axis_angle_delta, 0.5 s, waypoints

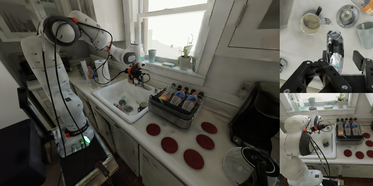R 551 39 139, 9 7 -99, -47 88 2, 51. Camera 0 -594 563, 58 61 -54, 73 -69 0

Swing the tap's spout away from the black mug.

position: -3.1 7.0 0.5; rotation: -0.05 -0.01 -1.00 22.8; gripper: 5.2
